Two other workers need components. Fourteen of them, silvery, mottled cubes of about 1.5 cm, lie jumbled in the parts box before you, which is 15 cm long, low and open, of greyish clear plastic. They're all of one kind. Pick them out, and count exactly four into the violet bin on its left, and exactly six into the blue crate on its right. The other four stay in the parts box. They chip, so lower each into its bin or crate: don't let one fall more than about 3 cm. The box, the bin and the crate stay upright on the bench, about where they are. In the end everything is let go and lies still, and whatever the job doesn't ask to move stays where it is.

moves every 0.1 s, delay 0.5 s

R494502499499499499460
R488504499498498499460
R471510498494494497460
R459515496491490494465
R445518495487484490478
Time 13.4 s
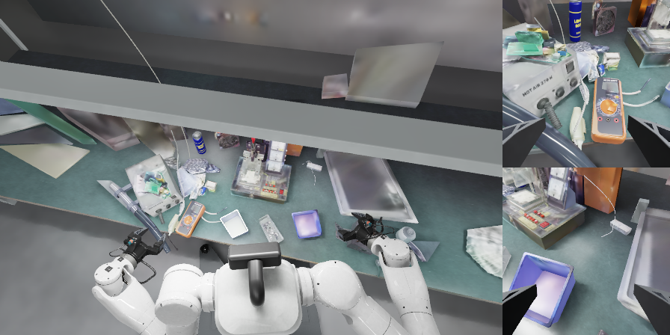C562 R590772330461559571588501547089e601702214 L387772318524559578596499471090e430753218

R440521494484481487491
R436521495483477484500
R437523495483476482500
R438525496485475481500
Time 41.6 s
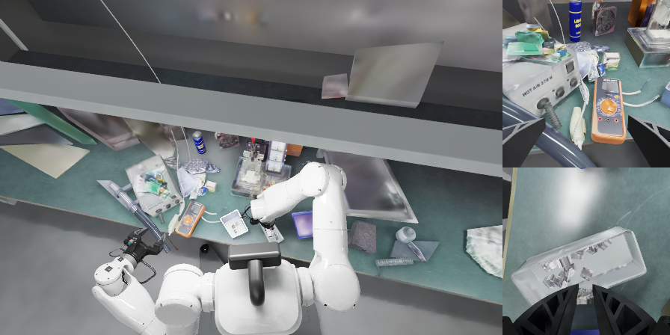C562 R512805333512599501490501599014e545675330 L387772318524559578596499471090e430753218

R444504501501507505490
R458523499500504503490
R469537500501502502490
R486542499
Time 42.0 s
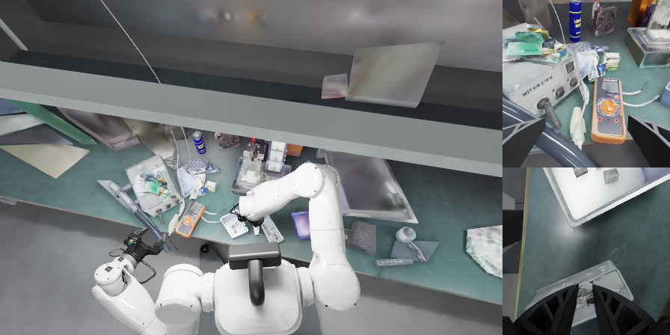C562 R493800333505600499502501600014e538677330 L387772318524559578596499471090e430753218

R494539500
R499528501
R500517500
R500507502500500500514
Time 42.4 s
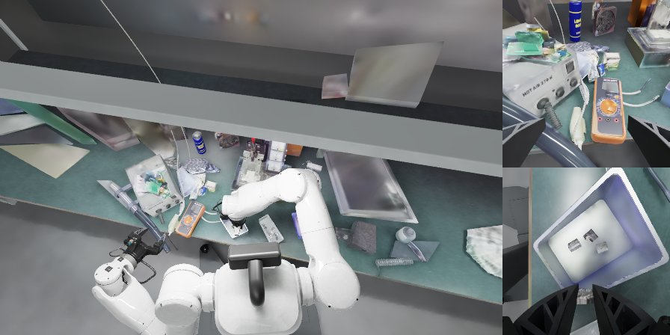C562 R475808334500600500509500600014e528684329 L387772318524559578596499471090e430753218

R500503501500500500508
R499501501500500501505
hold
hold
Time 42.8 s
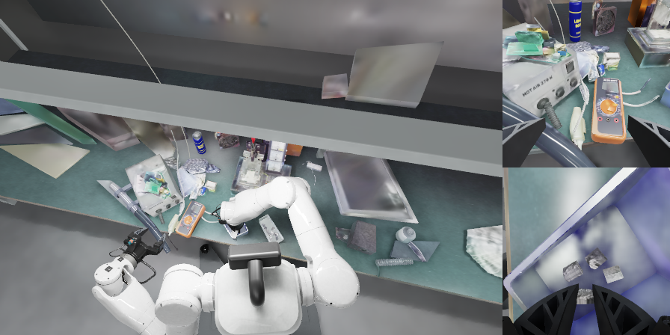C562 R474820334500600500509500600014e523694329 L387772318524559578596499471090e430753218

hold
hold
R501494500
R500487500
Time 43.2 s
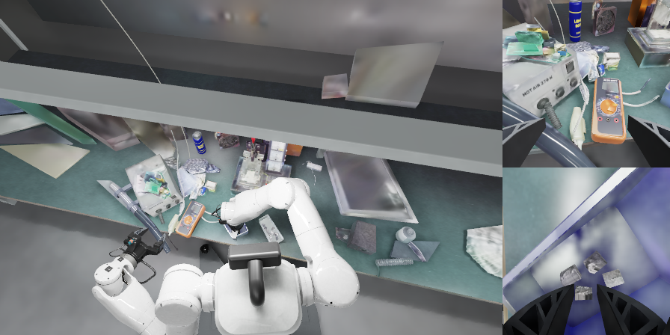C562 R473820334500600500509500600022e523695329 L387772318524559578596499471090e430753218

R500470501
R502458500
R514456500500503500500
R525461497499507500500
R543476496497513501500
R554489494496517501500
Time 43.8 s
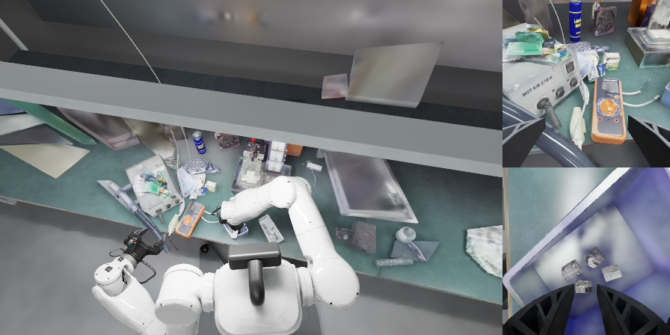C562 R474815333500600500509500600022e526690329 L387772318524559578596499471090e430753218

R564501493495520501500
R563507493495521502500
R558511493496518501500
R550512494497514500500
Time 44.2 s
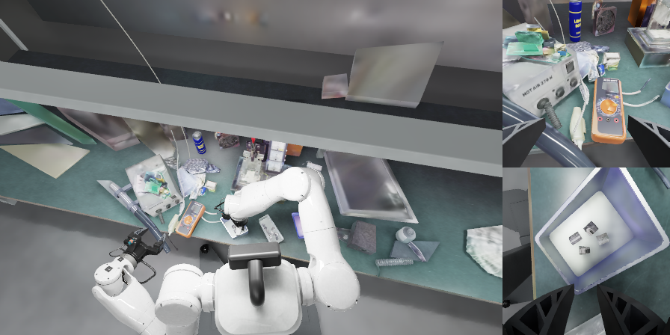C562 R484800332499600498519502598022e537679330 L387772318524559578596499471090e430753218

R533509496498508500500
R521506498499505500500
R508502499
R503500499
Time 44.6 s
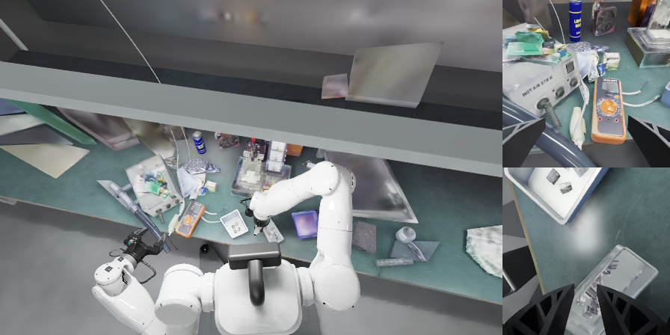C562 R508803329496600492545509589022e556675330 L387772318524559578596499471090e430753218

hold
hold
hold
hold
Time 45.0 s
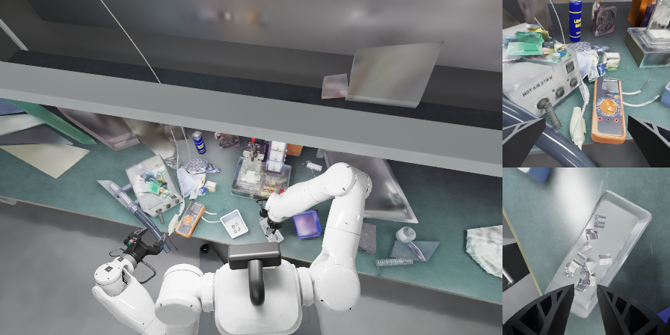C562 R518805327495599491552510585022e565676328 L387772318524559578596499471090e430753218

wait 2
R499504500501499500500
R498507499502498499500
R496516497505494497500
R495522497509492496500
R496522496505494497500
R498518495501497499500
